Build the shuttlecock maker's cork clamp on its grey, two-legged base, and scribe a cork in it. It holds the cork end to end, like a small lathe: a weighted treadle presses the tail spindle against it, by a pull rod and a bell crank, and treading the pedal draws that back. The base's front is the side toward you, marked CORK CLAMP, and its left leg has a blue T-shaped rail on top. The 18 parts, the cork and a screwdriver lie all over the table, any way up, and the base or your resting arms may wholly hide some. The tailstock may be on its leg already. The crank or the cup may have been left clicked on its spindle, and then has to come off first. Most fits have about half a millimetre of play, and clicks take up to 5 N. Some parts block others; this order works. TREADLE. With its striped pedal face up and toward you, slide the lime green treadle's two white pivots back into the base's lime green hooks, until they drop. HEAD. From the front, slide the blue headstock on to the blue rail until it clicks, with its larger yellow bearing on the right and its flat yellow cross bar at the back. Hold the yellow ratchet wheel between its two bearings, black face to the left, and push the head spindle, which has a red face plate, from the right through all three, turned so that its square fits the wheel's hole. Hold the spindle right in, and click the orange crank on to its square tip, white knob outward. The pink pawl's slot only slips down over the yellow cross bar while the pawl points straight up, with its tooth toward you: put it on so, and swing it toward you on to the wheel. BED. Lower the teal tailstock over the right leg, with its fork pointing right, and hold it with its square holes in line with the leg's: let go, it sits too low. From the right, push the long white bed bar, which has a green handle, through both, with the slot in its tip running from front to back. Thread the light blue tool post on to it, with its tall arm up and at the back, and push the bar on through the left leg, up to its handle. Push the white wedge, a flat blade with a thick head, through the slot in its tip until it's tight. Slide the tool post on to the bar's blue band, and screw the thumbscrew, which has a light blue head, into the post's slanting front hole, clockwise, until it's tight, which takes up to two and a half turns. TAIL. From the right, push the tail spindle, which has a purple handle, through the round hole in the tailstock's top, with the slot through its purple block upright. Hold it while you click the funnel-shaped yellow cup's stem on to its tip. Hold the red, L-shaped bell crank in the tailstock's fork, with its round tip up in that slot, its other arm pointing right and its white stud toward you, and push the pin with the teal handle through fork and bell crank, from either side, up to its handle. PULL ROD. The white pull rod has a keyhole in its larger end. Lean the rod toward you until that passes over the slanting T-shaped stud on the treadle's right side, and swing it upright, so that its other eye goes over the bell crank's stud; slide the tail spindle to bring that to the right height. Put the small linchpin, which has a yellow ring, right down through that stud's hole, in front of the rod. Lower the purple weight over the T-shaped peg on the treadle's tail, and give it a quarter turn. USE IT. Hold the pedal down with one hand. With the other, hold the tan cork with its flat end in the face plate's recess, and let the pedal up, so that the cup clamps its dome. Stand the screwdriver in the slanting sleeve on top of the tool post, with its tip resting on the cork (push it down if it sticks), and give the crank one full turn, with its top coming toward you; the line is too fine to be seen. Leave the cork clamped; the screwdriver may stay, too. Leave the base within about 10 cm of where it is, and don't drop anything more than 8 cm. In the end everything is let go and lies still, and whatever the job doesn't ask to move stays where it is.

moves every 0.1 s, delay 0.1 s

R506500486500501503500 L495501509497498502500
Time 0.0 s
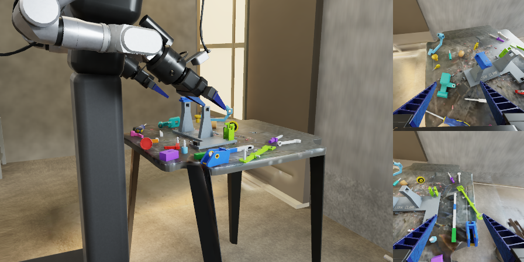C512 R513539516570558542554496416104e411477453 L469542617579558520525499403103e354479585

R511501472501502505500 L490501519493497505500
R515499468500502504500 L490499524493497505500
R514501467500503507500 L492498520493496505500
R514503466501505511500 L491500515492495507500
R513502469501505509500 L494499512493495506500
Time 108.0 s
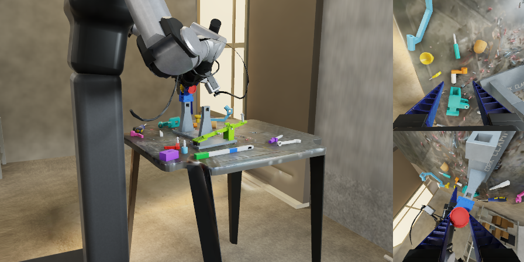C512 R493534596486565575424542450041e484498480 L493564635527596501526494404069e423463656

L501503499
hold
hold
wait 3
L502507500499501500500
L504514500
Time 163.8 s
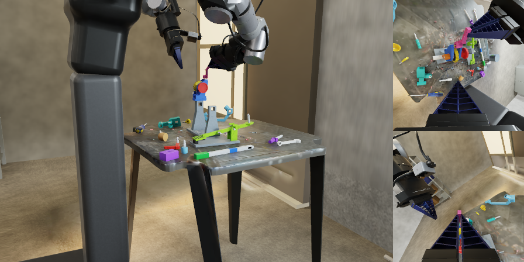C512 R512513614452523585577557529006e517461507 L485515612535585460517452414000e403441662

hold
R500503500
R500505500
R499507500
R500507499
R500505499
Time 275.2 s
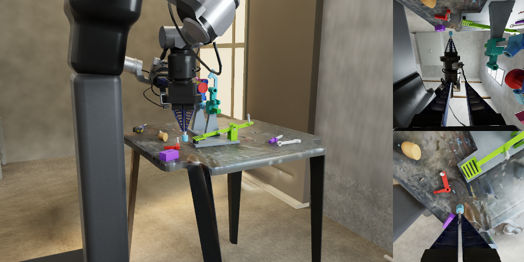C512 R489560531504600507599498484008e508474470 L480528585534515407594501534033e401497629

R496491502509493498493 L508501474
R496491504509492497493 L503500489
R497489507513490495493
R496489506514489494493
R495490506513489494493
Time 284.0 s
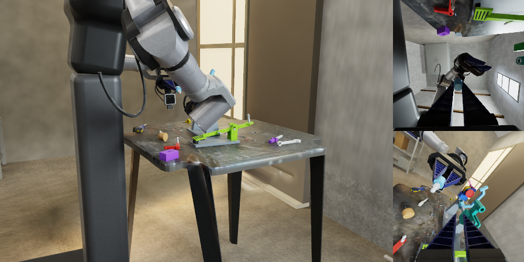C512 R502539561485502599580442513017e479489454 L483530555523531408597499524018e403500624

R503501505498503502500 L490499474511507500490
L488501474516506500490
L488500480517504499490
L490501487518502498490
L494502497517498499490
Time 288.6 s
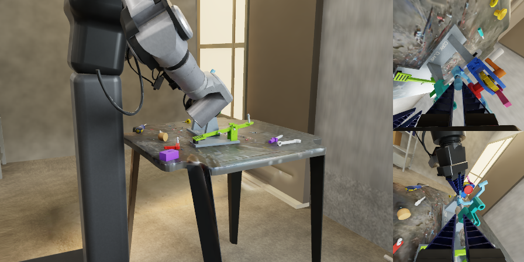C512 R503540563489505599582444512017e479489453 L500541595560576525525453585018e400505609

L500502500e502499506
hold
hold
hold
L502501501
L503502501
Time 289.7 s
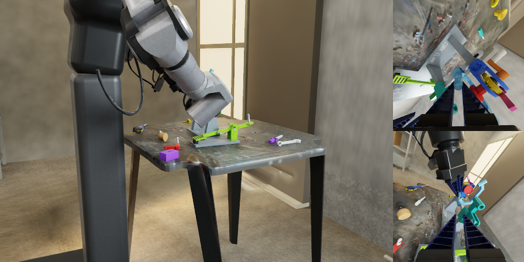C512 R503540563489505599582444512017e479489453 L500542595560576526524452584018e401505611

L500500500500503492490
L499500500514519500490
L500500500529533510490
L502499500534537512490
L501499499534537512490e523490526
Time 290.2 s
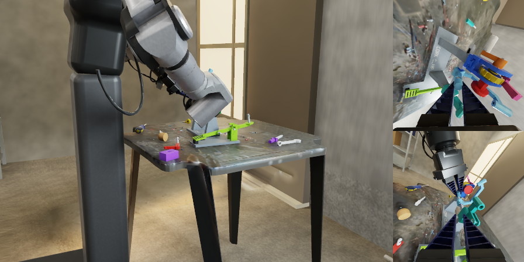C512 R503540563489505599582444512017e479489453 L500542595566571525550434556018e402501620

L501500499534537513490e523490521
L501500500533537513490
L502499500533537513490
L501499500534537513490
L501499500534537513490e527487512
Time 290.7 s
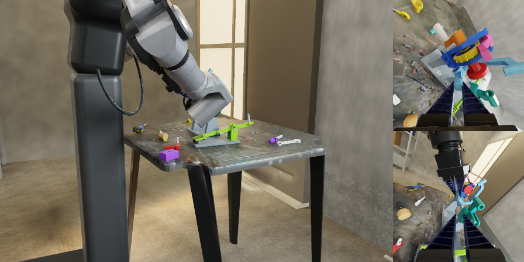C512 R503540563489505599582444512017e479489453 L500542595566572524575443465018e417494633

L501500500534537513490e524488509
L501501500533537513490
L501500500534537512490
L501499501534537512490
L500500500534537513490
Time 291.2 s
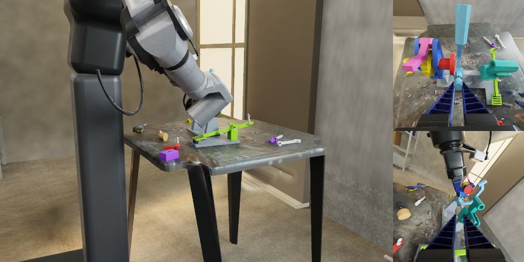C512 R503540563489505599582444512017e479489453 L500542595566572524532502405018e432486638

L501500501534537513490e523487500
L501500500534537513490e521488498
L500501500534536513490
L501500500534537513490
L501500500534537513490
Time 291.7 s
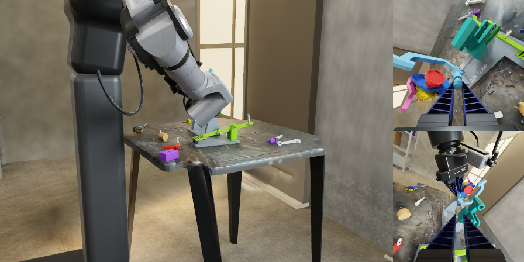C512 R503540563489505599582444512017e479489453 L500543595565572525461559429018e445478637

L501500501534538513490
L501500500534538513490e518485494
L501500500534537513490e514489494
L500500500533536512490
L500500501534537512490
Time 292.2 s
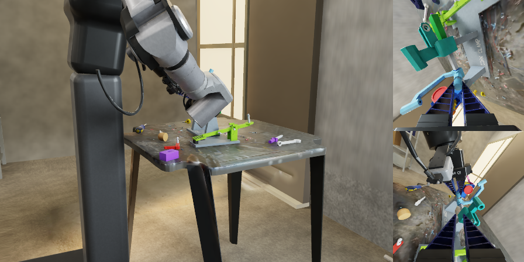C512 R503540563489505599582444512017e479489453 L500543595565572525424563516018e456469634

L500500500534538513490e512488494
L500500500534537513490e507491497
L500501500533536513490
L500500500534537513490
L501499500519521507490e504493498
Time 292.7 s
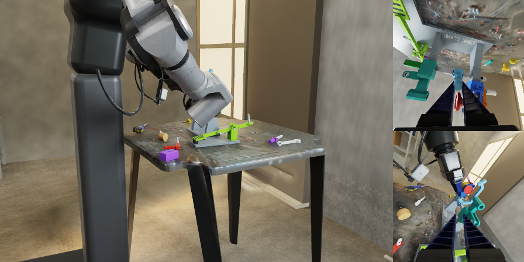C512 R503540563489505599582444512017e479489453 L500543595566571525455511588018e464461630

L500500500504505502490e498501502
L500500499500500500514
L500500499500500500512
L500500499500500500509
hold
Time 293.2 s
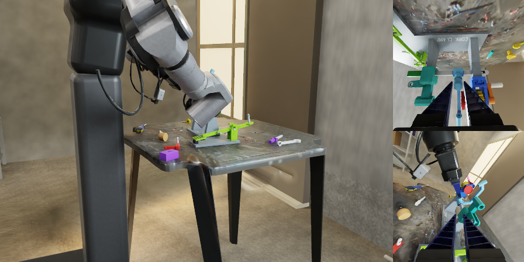C512 R503540563489505599582444512017e479489453 L501543595566571525465499594028e464460630

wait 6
L500500500485484494500
L500500500470468489500
L499501501466463488500e461539520
L500501501466462487500e458541516
L497503502465461487500
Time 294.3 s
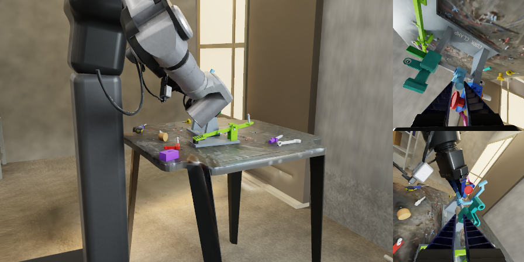C512 R503540563489505599582444512017e479489453 L501542595566571524433541562029e455470635

L499501501466462487500
L499500502466463488500
L500500502466463487500
L499500500466463487500e462528495
L499501499465463488500e460529490
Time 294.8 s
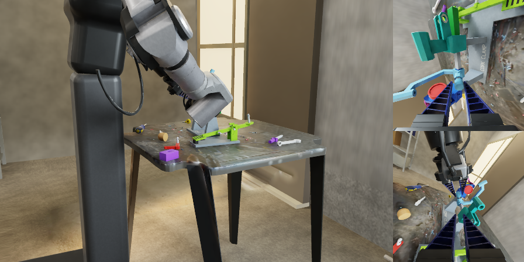C512 R503540563489505599582444512017e479489453 L501543595566571525434570473029e438484636

L498501500465462487500
L499500500466462487500
L499501499465463487500
L500499500465463487500
L499500500466463487500e460521472
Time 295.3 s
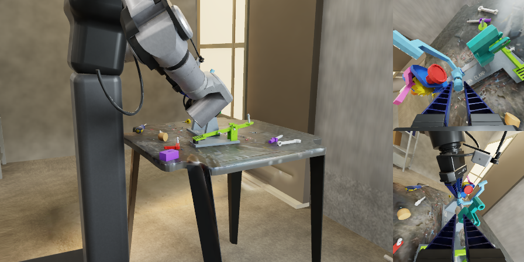C512 R503540563489505599582444512017e479489453 L501543595565572524495537407029e420496629

L500499500466463487500e460520466
L497502501465463488500
L499500502466462487500
L499500501466462487500
L499500501466463487500
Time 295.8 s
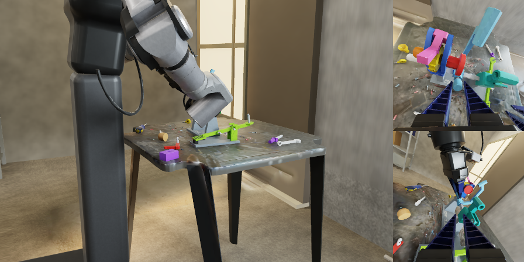C512 R503540563489505599582444512017e479489453 L501543595566571524559471425029e402504613

L499500502466463487500
L499500501466462487500
L499500501466463487500
L498500501466463487500e486497468
L498500502481479493500e494498487
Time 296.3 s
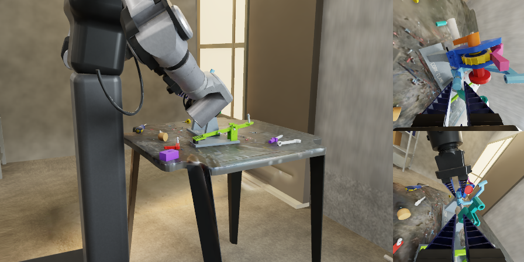C512 R503540563489505599582444512017e479489453 L501543595566571524571430510029e391505593

L500499501496495499500
hold
L501498500
hold
hold
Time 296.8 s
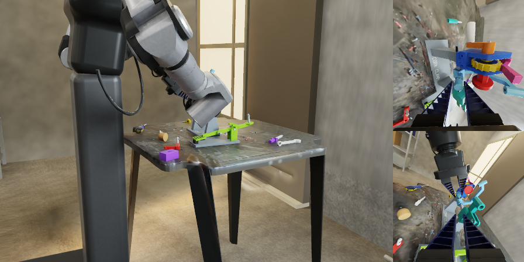C512 R503540563489505599582444512017e479489453 L500543595565572524567430525029e390505590

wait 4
L499498499
L498497499499500502500
L499498498499500502492e506502512
L501498499499500500492e505502512
L500500499500501500485
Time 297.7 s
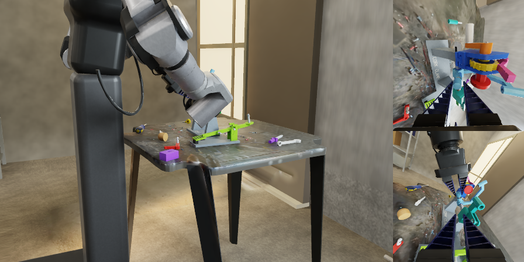C512 R503540563489505599582444512017e479489453 L500542595564573524568431526024e391505592

L500501499500500500487
L500500499500500500488
L500501499500500500492
L500501499500500500492
L500501499514516506492
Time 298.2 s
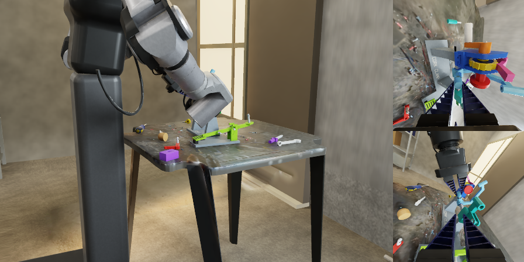C512 R503540563489505599582444512017e479489453 L500542595565573524568431525019e391505593

L500501500528533512490
L501499501533538513490e525498553
L501499500534538513490e527495548
L501500500534539513490
L501500500533538512490
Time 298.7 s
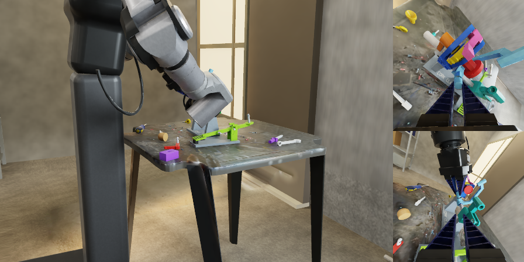C512 R503540563489505599582444512017e479489453 L500542595564573524573454449019e402504612

L501500500533538512490
L501500499533538513490
L501500500533538513490e525490518
L501500500533538513490e522490515
L500500501533538513490
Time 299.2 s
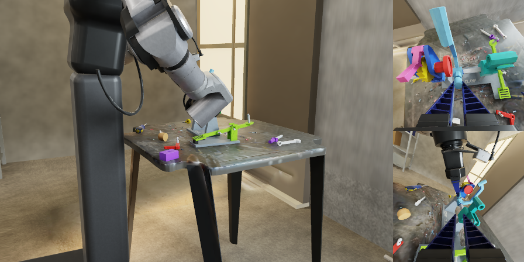C512 R503540563489505599582444512017e479489453 L500542595564574524518515403018e416498627

L501500501534538513490
L501500501534538512490
L501500501533538512490e522486511
L501500501533538513490e520486508
L500500501533538513490
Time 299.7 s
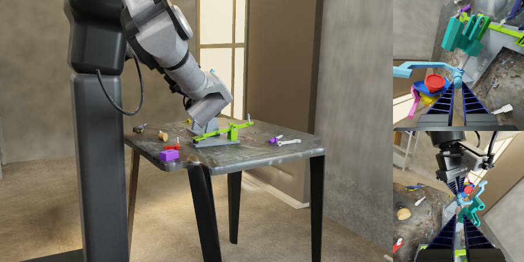C512 R503540563489505599582444512017e479489453 L500542595563574524448563443018e430490634

L501499501534538512490
L501499501534538512490
L501500501533538512490
L501499502533538512490e519481504
L501499501534538513490e518482503
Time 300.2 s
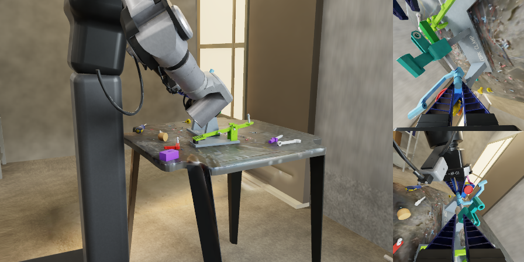C512 R503540563489505599582444512017e479489453 L500543595564573524424555534018e443480637

L501500500533538513490
L502499500533538512490
L501499501533538512490
L500499500519522507490
L501499500504505501490e509491498
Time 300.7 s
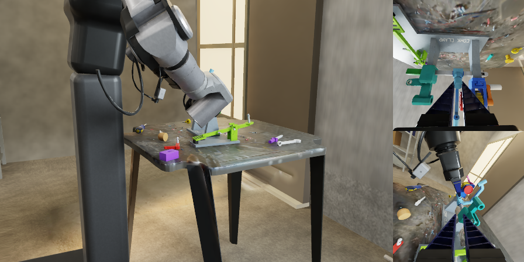C512 R503540563489505599582444512017e479489453 L500543595564573525460504592018e453469637

L500500499500500500514e505496498
L501499500500501500512
L500499501500500500508
hold
hold
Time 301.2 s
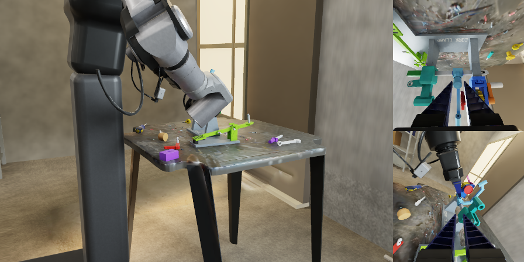C512 R503540563489505599582444512017e479489453 L500543596564573525464500593029e455467637

hold
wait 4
L500500500486484494500
L500500500472467489500
L499502501467462488500
L500501501467462487500
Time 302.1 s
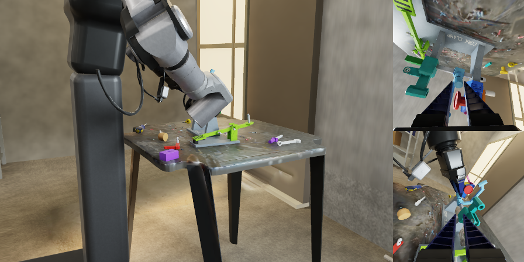C512 R503540563489505599582444512017e479489453 L500542595564573524440529574029e450473637

L499501502467462488500
L499501502467462488500
L500501502467461488500e465531492
L499502501467461488500e462532488
L498502501467461488500
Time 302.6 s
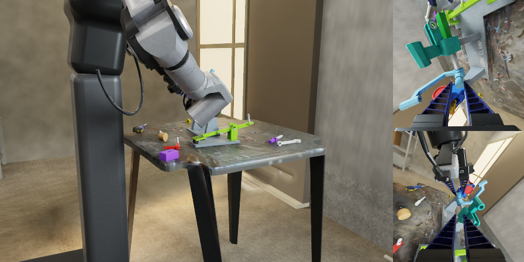C512 R503540563489505599582444512017e479489453 L501542595564573524427567490029e435486636

L499502501467462488500
L499501501467462487500
L499501501467462487500e463523475
L499501501467462488500e462523470
L498502502466461488500
